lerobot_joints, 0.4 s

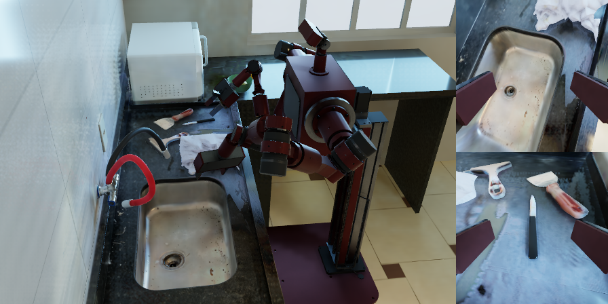R joints 111 -92 -35 -139 32 123 -43, 370 -450 229, 74 14 -66, 18 -98 0, 92. L joints -45 57 48 -135 -80 24 -30, 417 184 318, 27 -46 -85, -94 -33 -12, 92. Camera 502 1559 1351, -9 -82 -56, -99 11 0
{"right_j1.pos": 110.6, "right_j2.pos": -91.9, "right_j3.pos": -35.3, "right_j4.pos": -138.8, "right_j5.pos": 31.8, "right_j6.pos": 123.1, "right_j7.pos": -42.6, "right_grip.pos": 100, "left_j1.pos": -45.0, "left_j2.pos": 57.5, "left_j3.pos": 47.8, "left_j4.pos": -134.9, "left_j5.pos": -79.9, "left_j6.pos": 24.4, "left_j7.pos": -30.2, "left_grip.pos": 99}

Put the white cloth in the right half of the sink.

{"right_j1.pos": 110.6, "right_j2.pos": -91.9, "right_j3.pos": -35.3, "right_j4.pos": -138.8, "right_j5.pos": 31.8, "right_j6.pos": 123.1, "right_j7.pos": -42.6, "right_grip.pos": 100, "left_j1.pos": -39.7, "left_j2.pos": 82.0, "left_j3.pos": 33.6, "left_j4.pos": -113.9, "left_j5.pos": -111.9, "left_j6.pos": 31.6, "left_j7.pos": -11.0, "left_grip.pos": 100}
